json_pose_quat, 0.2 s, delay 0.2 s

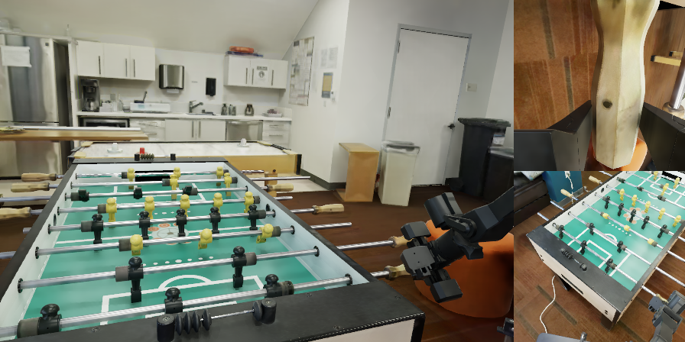R 406 -304 72, 51 -42 -75, 64 -39 66, 33. Camera 237 582 489, 59 -77 -22, -78 -62 6
{"arm": {"position": [0.406, -0.304, 0.072], "rotation": [0.326, 0.823, 0.444, 0.136], "gripper": 0.033}}

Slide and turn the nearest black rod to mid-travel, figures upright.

{"arm": {"position": [0.382, -0.343, 0.073], "rotation": [0.441, 0.774, 0.409, 0.200], "gripper": 0.026}}
